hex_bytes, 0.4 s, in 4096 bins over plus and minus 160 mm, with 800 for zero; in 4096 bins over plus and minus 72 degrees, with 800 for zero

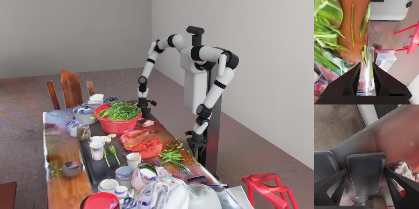R -111 845 2108, -1 100 -3, -11 -3 -99, 89. L 216 812 1436, 2 100 0, 94 -2 35, 30. Camera 860, 0 34 94, 100 0 0

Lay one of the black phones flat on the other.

80F7F181B8388068001BB800800800800800800ACC
